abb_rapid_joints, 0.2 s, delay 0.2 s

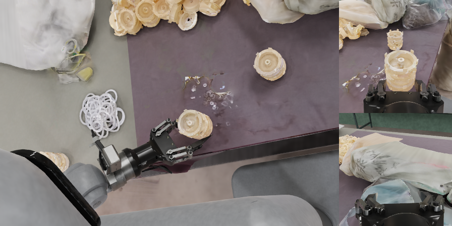R joints -132 53 109 122 50 -34 -52, 293 -454 224, 75 29 -59, 35 -94 -2, 88. L joints 141 -4 -59 -132 -44 -1 10, 268 113 51, 37 -73 -57, -89 -45 0, 58. Camera 79 -221 848, 26 44 -86, -12 -87 -48
T_ROB_R: MoveAbsJ [-131.8,53.1,109.0,122.0,50.0,-33.8,-51.7], vmax, fine, tool0;
T_ROB_R: g_MoveTo 87.7;
T_ROB_L: MoveAbsJ [140.6,-4.0,-59.3,-132.0,-43.5,-0.9,9.6], vmax, fine, tool0;
T_ROB_L: g_MoveTo 58.4;

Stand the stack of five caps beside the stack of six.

T_ROB_R: g_MoveTo 87.8;
T_ROB_L: MoveAbsJ [141.6,-10.4,-60.3,-131.5,-41.3,-1.3,12.2], vmax, fine, tool0;
T_ROB_L: g_MoveTo 53.5;
